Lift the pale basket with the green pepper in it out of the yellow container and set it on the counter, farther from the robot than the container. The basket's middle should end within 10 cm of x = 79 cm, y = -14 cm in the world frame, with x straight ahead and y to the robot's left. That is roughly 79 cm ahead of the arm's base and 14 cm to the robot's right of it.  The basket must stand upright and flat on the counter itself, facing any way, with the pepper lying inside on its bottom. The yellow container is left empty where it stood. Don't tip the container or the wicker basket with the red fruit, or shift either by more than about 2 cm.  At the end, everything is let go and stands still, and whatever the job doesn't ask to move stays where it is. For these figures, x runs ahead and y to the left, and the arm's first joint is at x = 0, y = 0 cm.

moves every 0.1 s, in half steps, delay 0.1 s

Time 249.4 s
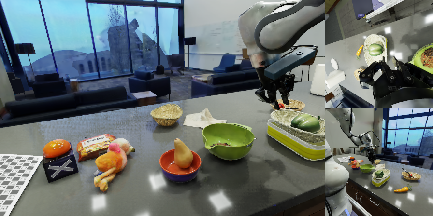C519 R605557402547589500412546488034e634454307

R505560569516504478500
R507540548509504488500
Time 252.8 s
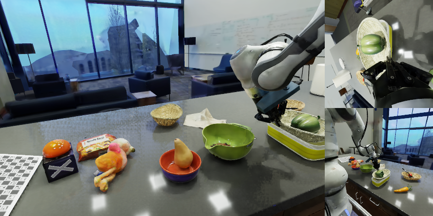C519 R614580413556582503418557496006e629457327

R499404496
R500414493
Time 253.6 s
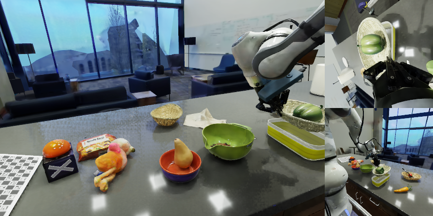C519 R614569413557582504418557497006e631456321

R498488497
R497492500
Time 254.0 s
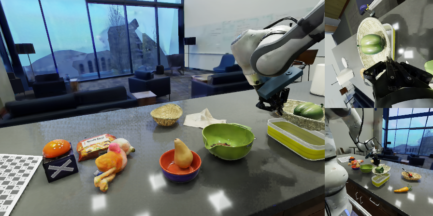C519 R614568413557582502418557495006e631456320

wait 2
R493500520500496500494
R487500543500492500494
R476500584501486502494
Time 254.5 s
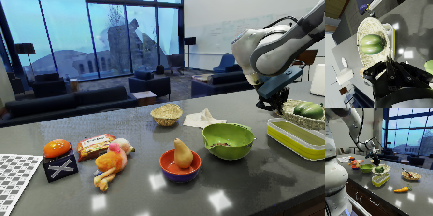C519 R614568413556583503418556495006e631456321

R468506618502480499494
R462514651502476499494
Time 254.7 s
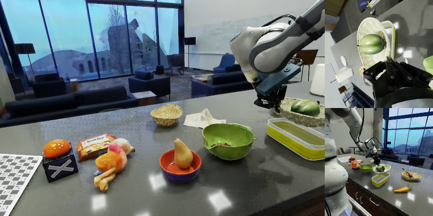C519 R612566417556583505417556492006e630456322

R454522669500474500494
R451528679500472500494
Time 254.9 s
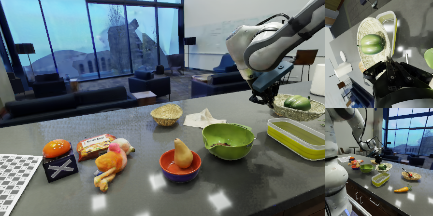C519 R609564429555583509418556486006e629458330

R448528684500472500494
R448528684500472500494
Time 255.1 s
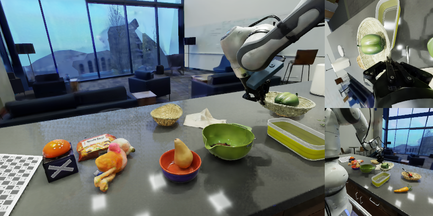C519 R607565437555583512419556482006e627460335

R446528686501472502494
R445526684501472502494
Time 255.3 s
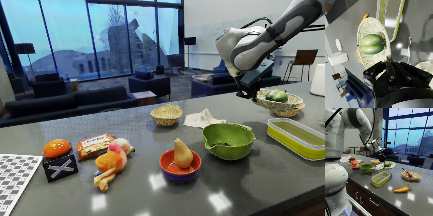C519 R603565452553583516421555475006e625465345

R444526687501472502494
R445536684503472500494
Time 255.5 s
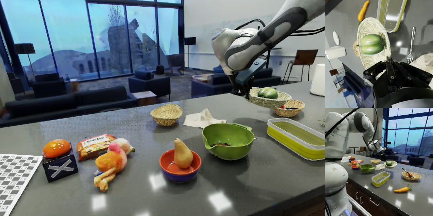C519 R601565460552584519422555471006e624469351

R445546684503472500494
R449576673502472499494
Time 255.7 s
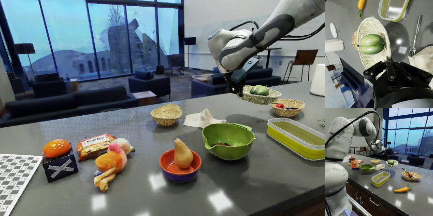C519 R597565475549584523424554464006e621476359

R451602666503472500494
R461628639503478500494
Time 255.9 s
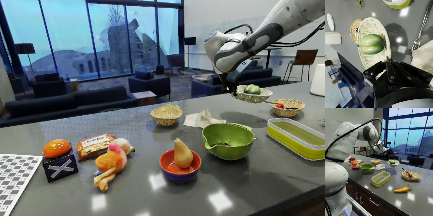C519 R593569485547584526427554459006e619483366

R470644612504484499494
R479630581504490499494
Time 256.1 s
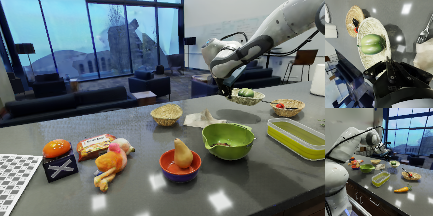C519 R592576490546584527428554456006e617489370

R485610559504494499494
R490582543504496499494
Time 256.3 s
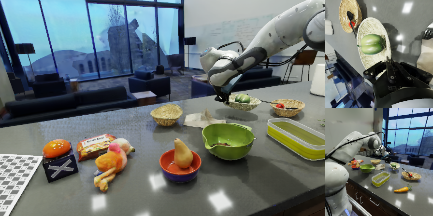C519 R591585494546584528429554454006e616496375

R493564533504496499494
R496544528507496500494
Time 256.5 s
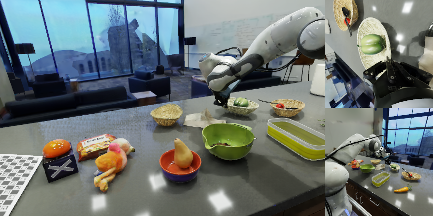C519 R590590496546585527429553454006e615501376

R497532525507496500494
R499524521507498500494
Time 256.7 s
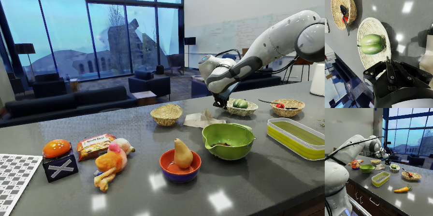C519 R590592497546584528429554454006e614502377

R499522518
R499522518
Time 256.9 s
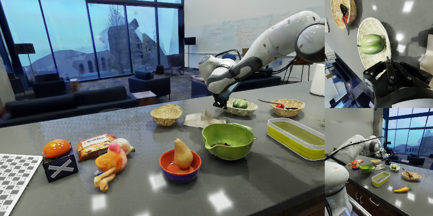C519 R589592497546584528429554454006e614502377

R501524517
R501524514
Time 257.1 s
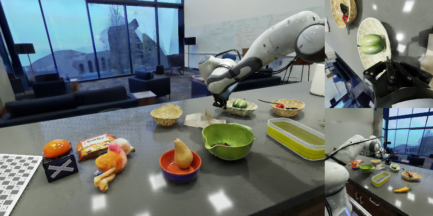C519 R589592498546584529430554454006e614503377

R500518510
R499510506
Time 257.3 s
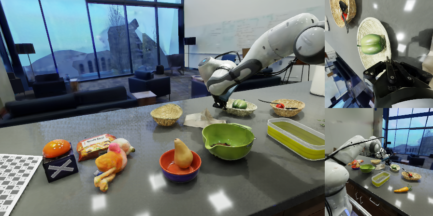C519 R590594499546584530431555454006e614504378

R497506502
R497504500
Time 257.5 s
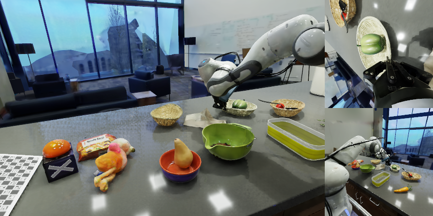C519 R590594499546583531430555454006e614504378

R496504498
R496504498
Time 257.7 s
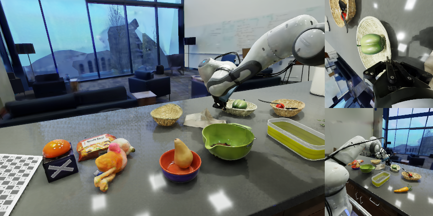C519 R590594500546583531430556455006e614505378

R498504497
R498504497
R498504497
R498504497
R499504496
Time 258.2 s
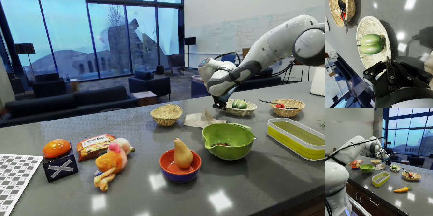C519 R590595500546583531430555455006e614505378

R500502497
R500502497
R500502497497500500520
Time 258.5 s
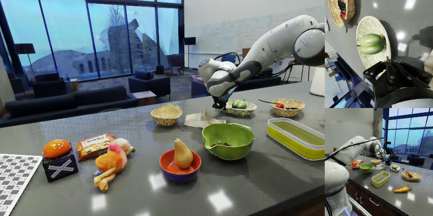C519 R589595500546583531430555455006e614505378

R499502496497500500520
R499502496497500500519
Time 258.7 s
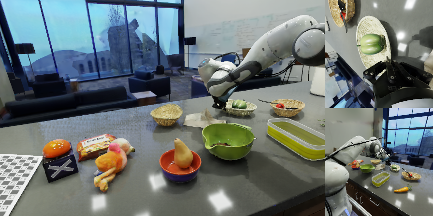C519 R589595499546583531430555455016e614505378

R500496497498500501510
R494474495
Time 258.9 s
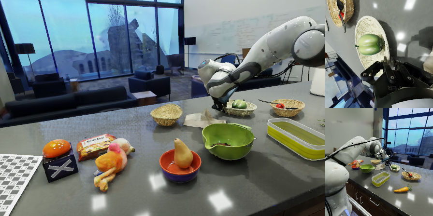C519 R589596499546583531430555455026e614505378

R484456489
R471428479
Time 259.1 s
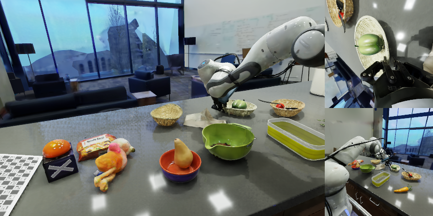C519 R589596499545584531430555455026e614505378

R464404467
R469382463
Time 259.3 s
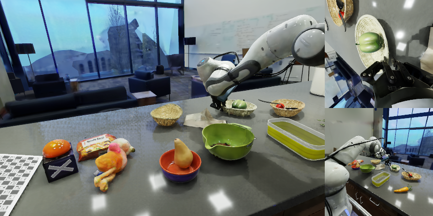C519 R586593499544584532429554455026e613504377

R476370463
R488382469496500495540
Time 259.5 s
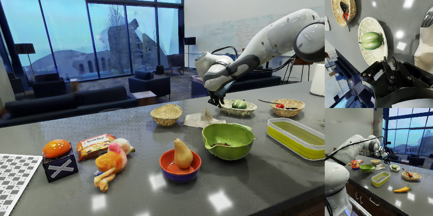C519 R582583497544584532428554456026e612500375

R499400473494498495540
R507438480494498495540
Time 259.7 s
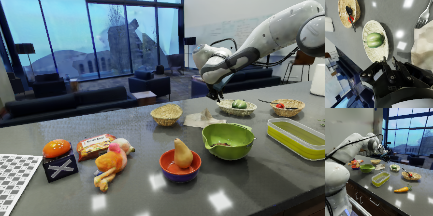C519 R580576496544584532428555457033e611498374

R511466484492498496540
R512484486492496496540
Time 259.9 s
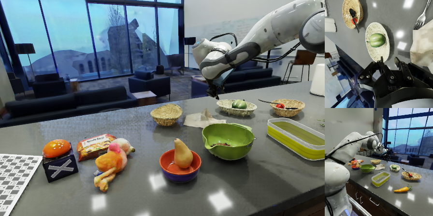C519 R580572495545583532428555457056e611496373

R510490487494496495531
R510490490495496496522
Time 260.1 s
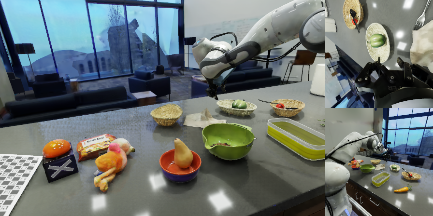C519 R580572495545584532428555457070e611496373

R510490490495496496513
R510490490495498496500
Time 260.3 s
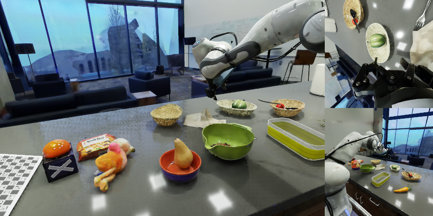C519 R580572495545584532429555456085e611496373

R508490491
R505490494
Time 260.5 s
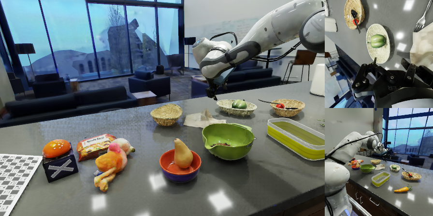C519 R581571495546583531430555455087e611496372

R502494496
R500498497
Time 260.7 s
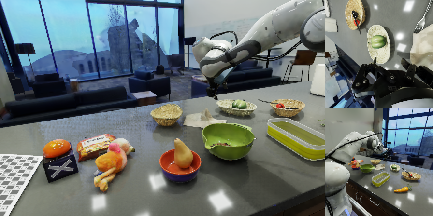C519 R581571494546583530430555455087e612495372

hold
R500504497
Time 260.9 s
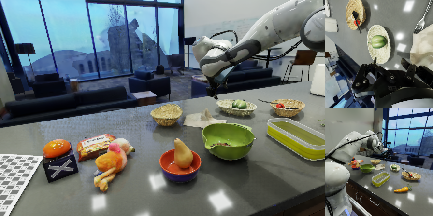C519 R581570494546584530430555455087e612495372

hold
hold
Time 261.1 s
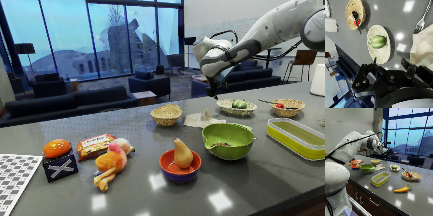C519 R581570494546584530430555455087e612495372

hold
hold
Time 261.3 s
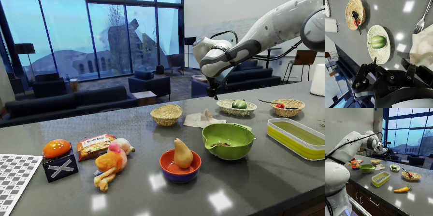C519 R581571494546584530430555454087e612495372

hold
hold
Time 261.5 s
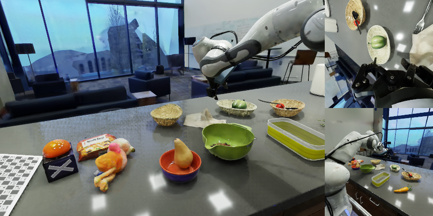C519 R582571494546584530430555454087e612495372

hold
hold
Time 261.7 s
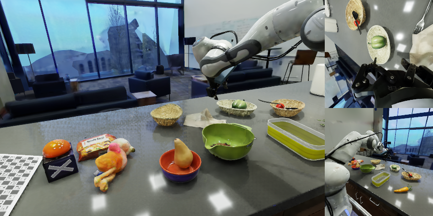C519 R582570494546584530430555454087e612495372

hold
hold
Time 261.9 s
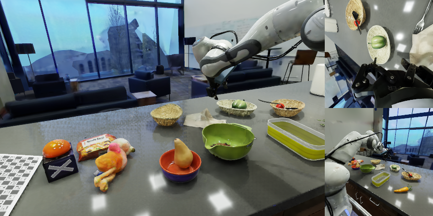C519 R581570494546584530430555454087e612495372

hold
hold
